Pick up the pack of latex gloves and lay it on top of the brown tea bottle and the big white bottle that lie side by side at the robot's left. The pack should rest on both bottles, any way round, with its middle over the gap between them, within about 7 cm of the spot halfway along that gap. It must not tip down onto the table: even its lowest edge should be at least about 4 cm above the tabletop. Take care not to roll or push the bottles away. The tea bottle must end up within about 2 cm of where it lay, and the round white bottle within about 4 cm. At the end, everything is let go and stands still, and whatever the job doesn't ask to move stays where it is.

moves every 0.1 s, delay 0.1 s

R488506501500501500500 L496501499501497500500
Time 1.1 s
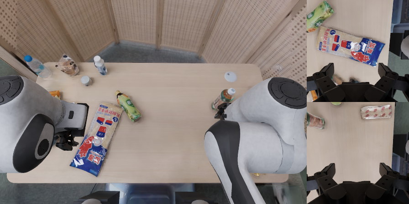C566 R563648288501600502496502400085e558565168 L436649287500600500499500400085e434566168

R476511502500503500500 L492502499501495501500
R465516503 L489503498502495501500
R466516504500502500500 L490502498501495501500
R467515504500503501500 L490502497501495500500
R480509502 L493501498
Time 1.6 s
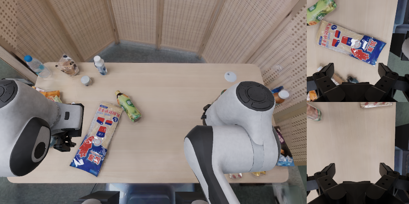C566 R550654289501600502492502400085e558564171 L432650286499600501507502400085e435566167

R479509502 L491502498501498500500
R475511502500502500500 L488503498501497501500
R464517503 L484504497501496501500
R477512503500502500500 L490502498
R481509503 L491502498501498500500
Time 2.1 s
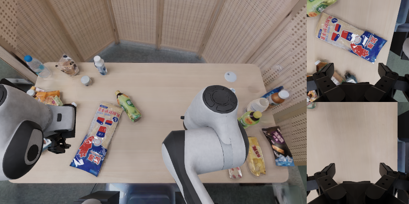C566 R536660290501600502489502401085e557562176 L427651285498600502512503401085e436567165

R476510503499502500500 L488503497501496500500
R464516503499502500500 L483504496502495501500
R476511504 L490502498
R481509504500502501500 L492502498501498501500
R475510502 L489503498500497500500
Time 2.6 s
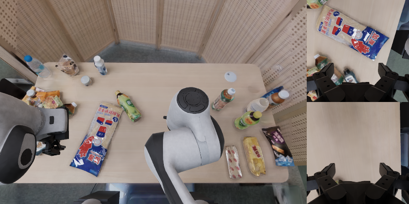C566 R525666291501600501487501401085e556560183 L421652284497600504517505402085e438568163

R463516503500502500500 L483504497501496500500
R476511503 L489502498
R481508503 L491502498501497501500
R476510503500502500500 L489503497501496501500
R463516503500503500500 L483504496501496501500
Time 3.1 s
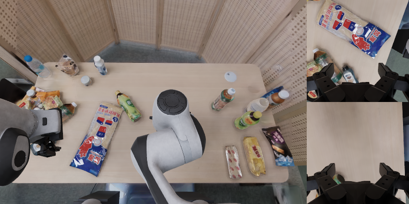C566 R512671291501600501483501401085e553558191 L416653283496600505523506403085e439569163

R476512503 L489503497
R481508504 L491502498501498500500
R476510503500502500500 L489502498501496500500
R464516503 L483504497501495501500
R478512503 L489503498
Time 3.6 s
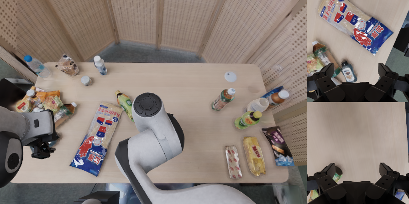C566 R498677292500600501480501402085e550557201 L409655281495600507530508405085e441569163

R481509504500502500500 L491502498501498501500
R475510503 L489503498501497500500
R463516503500502500500 L483504496501496500500
R478511504 L490503498
R482508505500502500500 L490502499501498501500
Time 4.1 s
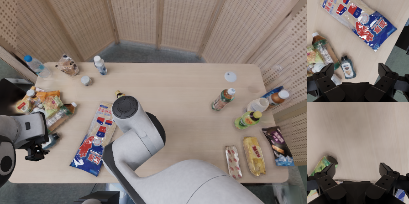C566 R484684293500600501477501403085e546558214 L403656280494600508535509407085e442569163

R475510503 L488503499501496501500
R463516502499502500500 L483504497501495501500
R477512503 L490503498
R482509505 L491502499500498500500
R476511503501502499500 L488503498501497500500
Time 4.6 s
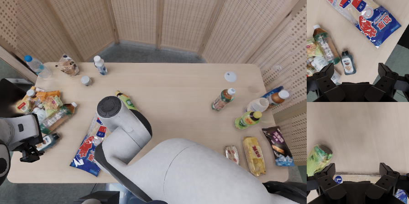C566 R473689294500600500474500403085e543562227 L398657279493599509540511409085e444569164

R464519502 L482504497501496500500
R477514503500502500500 L489503498
R487515506 L491503498500498501500
R486521503500502500500 L488503499501496501500
R477529501 L484504497501495501500
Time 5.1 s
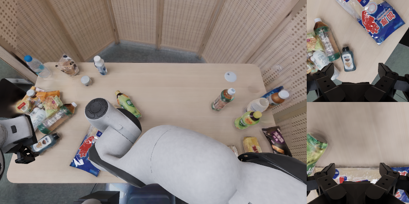C566 R462696295500600500471500404085e539566237 L392658278492599510545513411085e444568165

R484522503 L489504498
R495514505 L493502499
R499513502 L493502499
R498518499 L491502499
R498517501 L492502499
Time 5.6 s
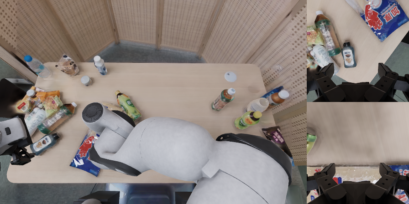C566 R456707295500600500470500404085e535572245 L387660277491599510547513413085e445567166

R498511503 L494501500
R498508502 L495501500
R498508500 L495501500
R499508501 L496501500
R498508501 L496501499e495500499
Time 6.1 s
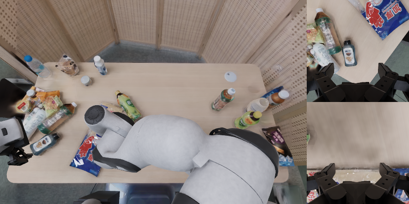C566 R456712295500600500470500404085e533575248 L385660276491599510547513413085e444567168

R498508501 L496500499e494500499
R498505501 L497500500
R499502501
R500501502
R500501501
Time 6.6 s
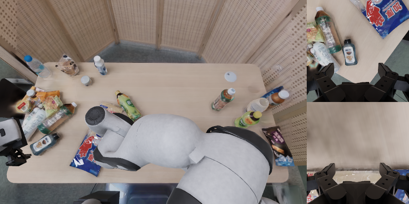C566 R456714295500600500470500404085e532576250 L384660276491599510547514413085e443567167

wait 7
R500503500
R500506499
R500507499
R500507499
R500506500
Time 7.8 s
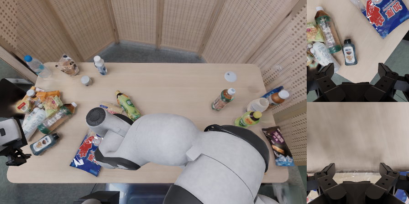C566 R456717295500600500470500404085e531577251 L383660276491599510547513413085e443566167

R500506500
R500507500
R500507500
R500506500
R499506501
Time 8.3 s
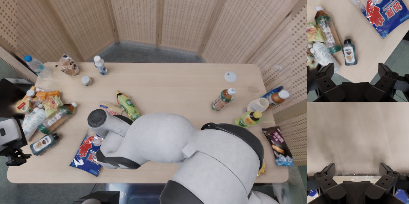C566 R456720295500600500470500404085e530579252 L383660276491599510547513413085e443566167

R500506501
R500507500
R500506500
R500504501
R500504501
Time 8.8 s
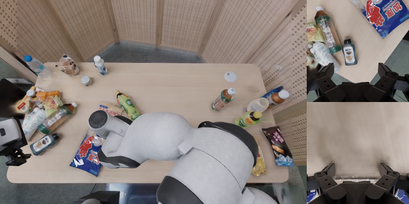C566 R456723295500600500470500404085e529581253 L383660276491599510547513413085e443566167

R500505500
R500506500
R500500500
hold
R500499500
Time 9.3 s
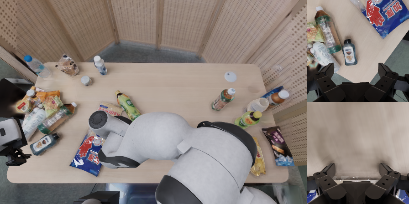C566 R456724295500600500470500404085e528581254 L383660276491599510547513413085e443566167

hold
R493498501
R486497504
R478497505500503500500
R475499504500506499500
R472501505500507499500
R470501507499508500500
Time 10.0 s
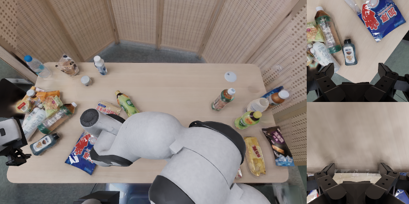C566 R446723297500600501465501406085e524584254 L383660276491599510547513413085e443566167

R472500509499508500500
R475500509499508500500
R480499506500506499500
R485500504500504500500
R496495501
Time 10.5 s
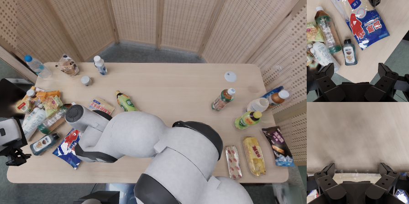C566 R434723300500600500454500411085e518590255 L383660276491599510547513413085e443566167

R502490500
R506470498
R507453495
R505464496
R503489497
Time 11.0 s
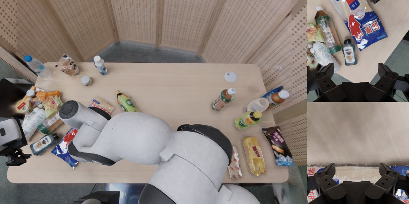C566 R434710301500600501452501412085e520585252 L383660276491599510547513413085e443566167

R501509498
R500505500
R500495501
R501498499
R501503499
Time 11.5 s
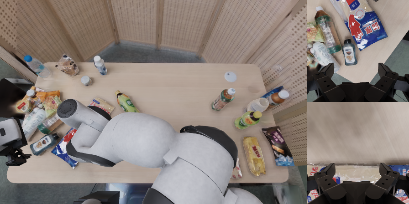C566 R434709300500600500453500412085e521583251 L383660276491599510547513413085e443566167

R500502500
hold
hold
hold
hold
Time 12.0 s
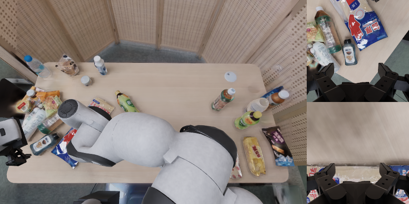C566 R434710300500600500453500412085e521583251 L383660276491599510547513413085e443566167

R501495503500492500460 L502504500500497499460
R501491507500484500460 L503508499500494498460
R501484513500481500460 L505515498499494498460
R501482517500481500467 L505517497500494498469
R501482521499482501476 L506521496500493498478
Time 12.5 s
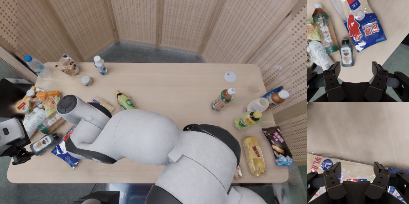C566 R435705304500600500473500404059e523583252 L385664275493599508554511417057e442566169

R501483524499482501485 L506523496500493498488
R501488528499481501495 L507525496500493498500
R500492529499481500500 L507524496500493498500
R500496530499481500500 L507524495500493498500
R500498532500482501500 L507524495500493498500
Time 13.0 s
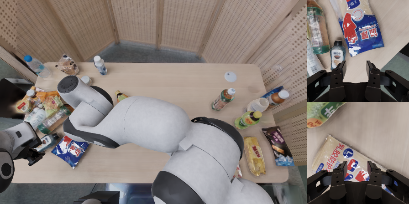C566 R436698315499600499505499400040e526585256 L388675273496600507564508423040e442564173

R500500532500482501500 L507525496500494498500
R501501531500481500500 L507525496500494499500
R500501531499481500500 L506524497500493499500
R500500532499482501500 L505525497500493498500
R501502533499482501500 L504525497499493498500
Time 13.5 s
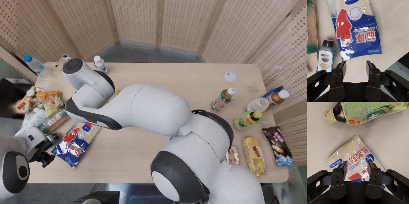C566 R436698333498600498542499409040e526594264 L392689271498600505574505433040e439560182

R501502532500481500500 L503526497500493498500
R500507530500481500500 L503525498500493498500
R499511529500482501500 L503526499500493498500
R500519523499483501500 L502524500500494498500
R500520515500486500500 L502520501500495499500
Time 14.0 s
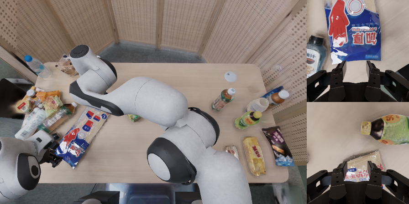C566 R437701348497600496570499429040e524607271 L394702269502600504582501442040e433557195

R499516509500489500500 L501515501500496499500
R498507505501494500500 L500507501
R500507504500495500500 L500506501
R501509502500494500500 L499507500
R500511502500495500500 L500509500
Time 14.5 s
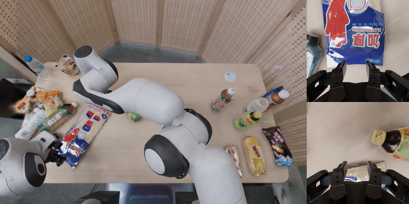C566 R437708351498600496581499441040e522614273 L394708269503600503584500446040e428557205

R499509503500496500500 L500508500
R499507502500496500500 L500505501
R499508502500495500500 L500505500
R500509502501495500500 L500507500
R500506502 L499505500
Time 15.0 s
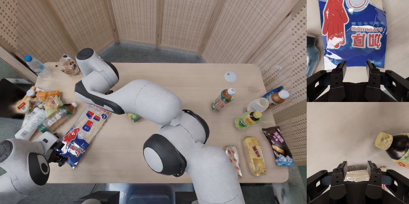C566 R437712352498600495585499448040e521618274 L394711269503600503584500446040e426557210

R500503501 L499502500
hold
hold
hold
hold
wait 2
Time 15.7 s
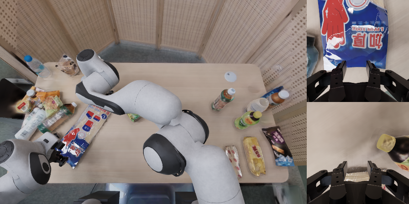C566 R437713352498600496587500450040e521619274 L394712269503600504584500446040e425557212

hold
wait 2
R500503499 L500503499
R500506498 L500506499
R500507498 L500508498
R501507499 L500508499
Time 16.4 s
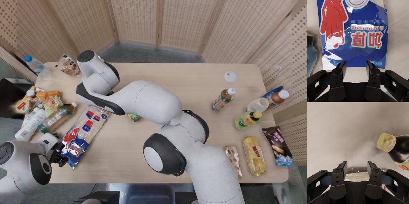C566 R437715352498600496587500450040e521619274 L394713269503600504584500446040e425558213

R501506499 L499507499
R501507499 L499507499
R500507499 L500508500
R500508500 L500508501
R500507501 L500507502
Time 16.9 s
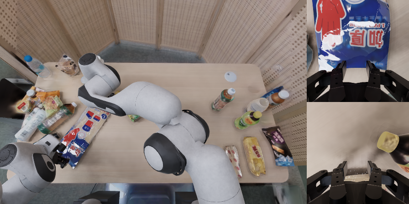C566 R438717351498600495587500450040e522619274 L394716268503600504584500446040e424558218

R500506501 L499507502
R500505501 L499506501
R500505501 L500506501
R500506501 L500506501
R499506501 L500506502
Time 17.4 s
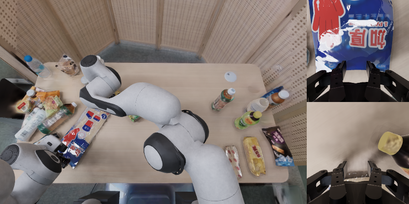C566 R438720351498600495587500450040e521620274 L394719268503600504584500446040e425560225

R500500500 L500500500
L500500500
hold
L501502500
R499499498 L502501504
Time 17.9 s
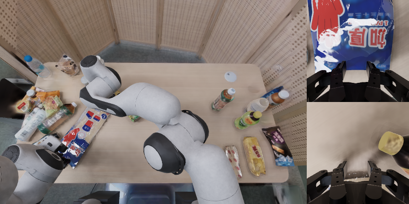C566 R438721351498600496587500450040e521620274 L394720267503600504584500446040e425560227

R497499495 L503499507
R495499492 L505500509
R495499491 L505500509
R496500493 L505500508
R498500496 L504501505
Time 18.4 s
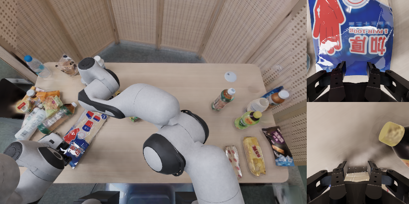C566 R436720348498600496587500450040e521619274 L395720270503600504584500446040e425560227

R498500496 L503501505
R497500495 L503502506
R496500492 L504501509
R495500491 L505501510
R494500491 L505500509
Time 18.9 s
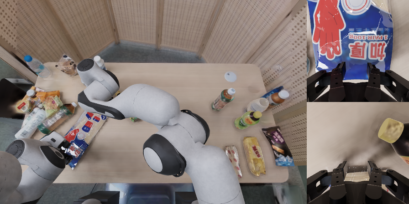C566 R436720347498600497587500450040e521618273 L396720272502600504584500446040e426560228

R494500491 L504500509
R493500492 L504500509
R493501492 L504500509
R493500491 L504500508
R493501491 L504500508
R493501491 L504500508
R493501491 L504499508
R493496491 L504495508
R493491491 L504490508
R494480491 L505478508
R494473490 L504470507
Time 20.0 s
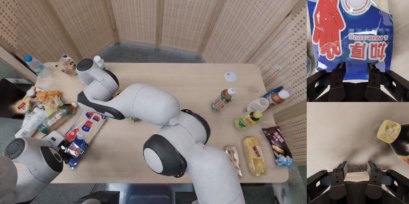C566 R436718347499600498587500450040e521616273 L397718272502600503584500446040e426560223

R492463489497501501500 L502459507
R491458489497501501500 L500453507
R485459489497503501500 L489455510501503501500
R479464488497505501500 L476460513501506501500
R481482487497504501500 L481478510500504500500
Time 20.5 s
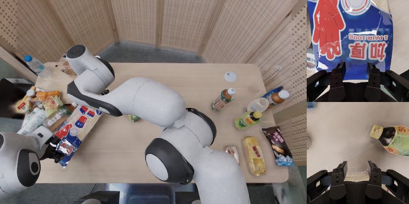C566 R435698347499600498585500447040e522608270 L393699273503600504583500444040e428557195

R488495489 L497492507
R495504491 L508501507
R493502492 L505500508
R491499491 L503498508
R491499490 L503498507
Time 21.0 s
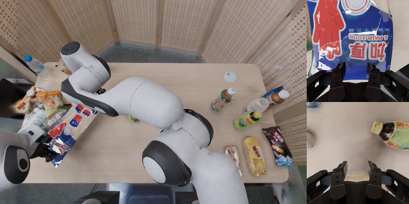C566 R433695347499600497584499445040e521608269 L390695274503600503581499442040e428558193

R492500490 L503498507
R492500490 L503499507
R490499489498503502500 L494499510501503500500
R489499487498506502500 L486499513501506500500
R487499485498509502500 L475499517501510500500
R487499483498511501500 L472499519501511500500
R487499485499509501500 L478499517501509500500
R486499485499509501500 L480500517500509500500
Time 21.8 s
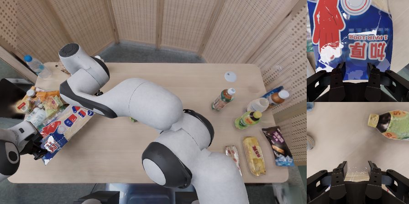C566 R431695344498600497576500435040e521606269 L379695277503600503573500432040e425557200

R486500484498511501500 L478500519500511500500
R484500484498510502500 L476500519500511499500
R483499483499510501500 L477500519500510499500
R484498482499512501500 L477500520500511499500
R483498483499511502500 L479500519500511499500
